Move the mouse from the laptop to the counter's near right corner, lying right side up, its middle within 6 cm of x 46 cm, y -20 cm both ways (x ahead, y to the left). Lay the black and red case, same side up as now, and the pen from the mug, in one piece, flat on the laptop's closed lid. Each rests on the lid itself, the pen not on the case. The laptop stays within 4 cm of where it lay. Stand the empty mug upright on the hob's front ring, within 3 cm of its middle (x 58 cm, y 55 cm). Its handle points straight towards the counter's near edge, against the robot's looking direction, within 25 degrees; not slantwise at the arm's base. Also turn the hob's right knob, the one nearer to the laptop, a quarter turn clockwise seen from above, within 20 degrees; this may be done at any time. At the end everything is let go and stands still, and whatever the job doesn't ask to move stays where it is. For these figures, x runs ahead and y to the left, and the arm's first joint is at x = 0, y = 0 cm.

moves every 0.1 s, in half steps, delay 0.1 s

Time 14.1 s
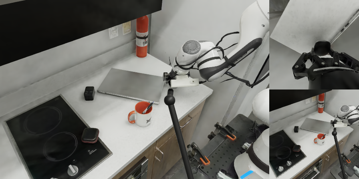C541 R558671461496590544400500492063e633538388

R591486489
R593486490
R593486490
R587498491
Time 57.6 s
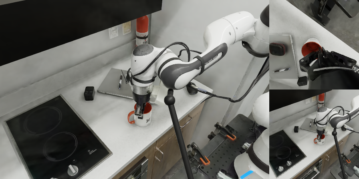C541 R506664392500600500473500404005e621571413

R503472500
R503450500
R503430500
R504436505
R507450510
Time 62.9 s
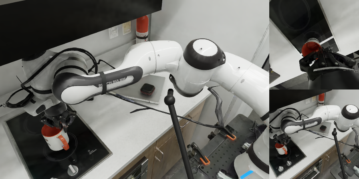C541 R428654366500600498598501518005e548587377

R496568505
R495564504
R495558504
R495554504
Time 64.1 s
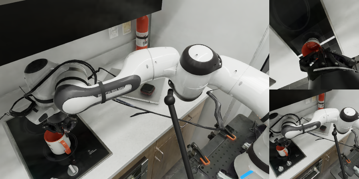C541 R427663366500600500598500518005e547591376

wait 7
R503500502500502500525
R503500502500502500525
R503500502500502500524
R503500500500500500515
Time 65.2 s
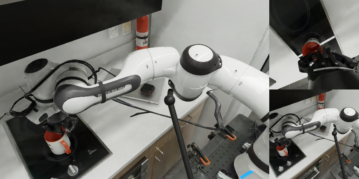C541 R427663367500600500598500518024e547591376

R502500497500500500505
R502500497
R502500497
hold
hold
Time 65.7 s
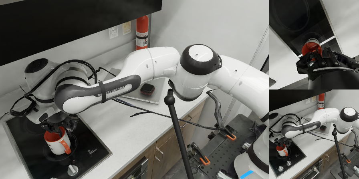C541 R427663366500600500598500518029e547591376

hold
hold
hold
R500460500
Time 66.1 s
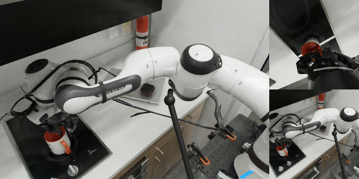C541 R428663366500600500598500518029e547590376

R498420499
R520408500500496500530
R543410503501492498530
R568450499500486497528
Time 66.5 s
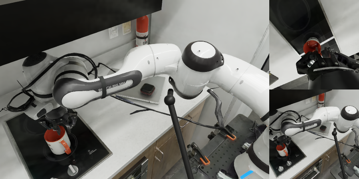C541 R428653366499600500598501519041e549588379

R589492495500480497518
R598522490500478497509
R587546471498474499500
R569554452497470500500
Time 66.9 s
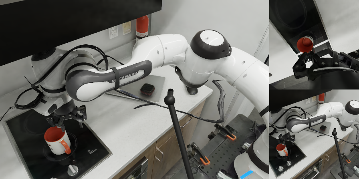C541 R440654367501600501596499529059e556584388

R550556440499468502500
R526560429499464502500
R507562425498460503500
R494558425498460503500
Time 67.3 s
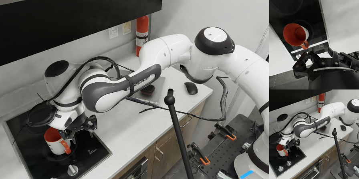C541 R448662357502600501590498543059e560586393

R479546429498462503500
R468534436498466503500
R462522444499472504500
R464512465499480504500e473498467
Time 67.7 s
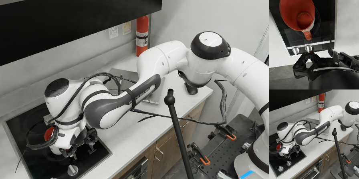C541 R448669346502600501582498557059e557589391

R461506473498484503500e473494467
R460504480498486503500
R462500484499486502500
R465496481499488502500
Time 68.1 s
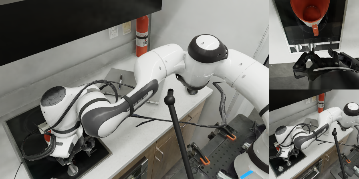C541 R445670343501600501579499561059e555589388

R467496480497488500500
R467496480497490500500
R469498481497490500500
R471500483497490500500
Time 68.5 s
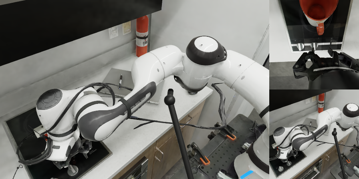C541 R443670340500600501577499564059e553589385

R474500485497492500500
R477500490497494500500e484490475
R479498494
R480498497
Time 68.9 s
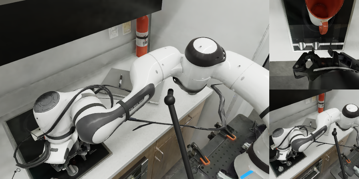C541 R442671338500600501576499565059e552589384

R481494498
R481492498
R483490499
R489492502
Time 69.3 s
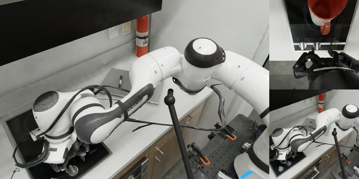C541 R441671338500600499575500566059e551589383

R494494501
hold
R503504502
R504506501
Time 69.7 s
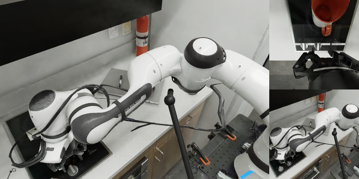C541 R439669338500600500575500567059e550588381

R504506501
R504502498
hold
hold
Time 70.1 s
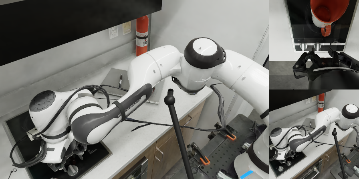C541 R440670339500600501575499567059e550588381

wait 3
R496524492498498499470
R491542488498496499470
R487556485498496499473
R484558485498496499483
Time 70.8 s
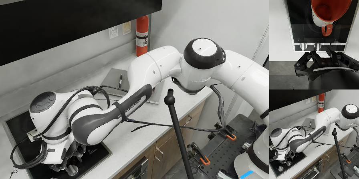C541 R440673338501600500574500568037e550589381

R481544488500498500493
R481530495
R482516501
R482510504e491500486
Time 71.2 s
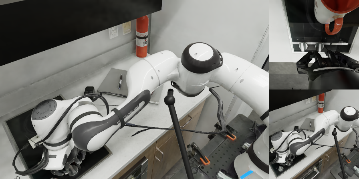C541 R440677336502600499573500568030e549591380

R482510504e491500486
R486510502
R490506503
R494500501
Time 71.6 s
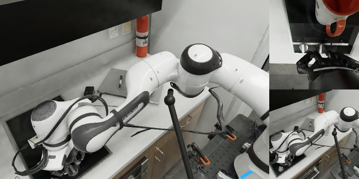C541 R438679336501600499573500568030e548592379

R496498502502500501470
R500498503500500500470
R502498504500500500473
R502500504500500500483
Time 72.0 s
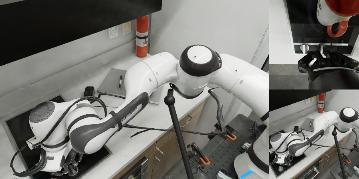C541 R438679336501600500573499568012e548592378

R500498500499500502488
R500498500499500502488
R500498500499500502488
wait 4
R500498500500544500490
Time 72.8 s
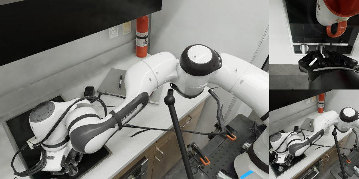C541 R438679336501600500573500568012e548591378

R500498500500586500490
R500498500500622500490
R500498500503638500490
R500498500503646500490
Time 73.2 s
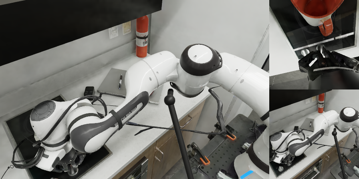C541 R438679336500600499597500526012e548590378

R502500501503648500490
R502498501504648498490
R503498500502650497490
R503498500502606497490
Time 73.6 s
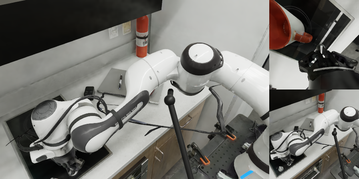C541 R437679336499600498588499453012e548589378

R504498501505564496490
R504500501505532496490
R504498501505518496490
R504498501505510496514
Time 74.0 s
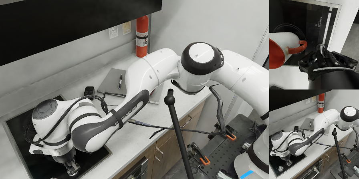C541 R437679336499600497574499433012e548588378

R504498501505508496514
R504500501505506496514
R504500498505502496506
R505502496
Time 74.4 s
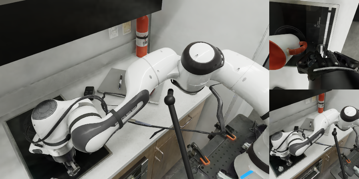C541 R437678336499600499572500430026e548588378

R506502499
R504502501
R503502502
hold
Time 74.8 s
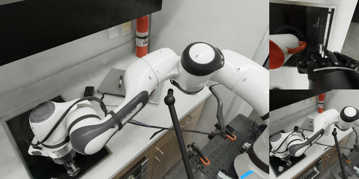C541 R438678336500600500572500430026e548587377

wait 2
R501476498
R501450498
R501450498
R501460498
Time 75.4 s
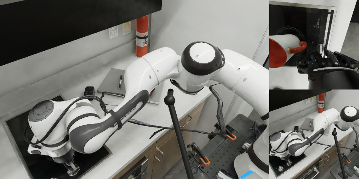C541 R437675337500600501572500430026e548586377

R503476500
R504490498
R505498496
R505498496
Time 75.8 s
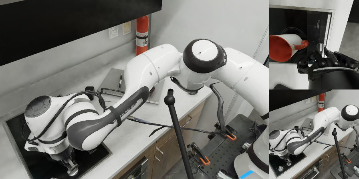C541 R437672337500600502572501430026e548585376

R505498496
R504498498
R504498498
R504500498
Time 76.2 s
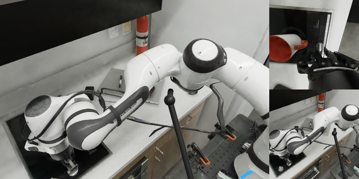C541 R437672337501600501572500430026e548585377

R504502498
R502502497
R502504497
R500502497
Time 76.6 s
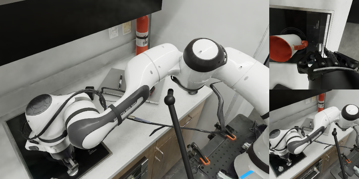C541 R438672337501600501572500431026e548584377

hold
hold
hold
hold
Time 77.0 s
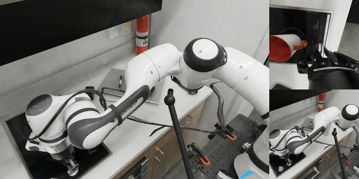C541 R438672336501600500572500431026e549585377

hold
hold
hold
hold
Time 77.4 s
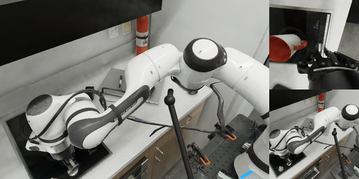C541 R438672336501600500572499431026e549585377

hold
hold
hold
hold
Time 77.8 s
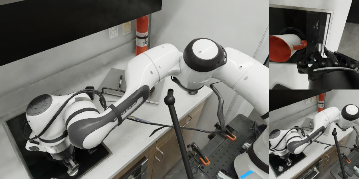C541 R438672336501600500572499431026e549585377

hold
hold
hold
hold
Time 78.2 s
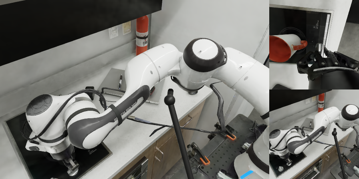C541 R438672336501600500572499431026e549585377

done
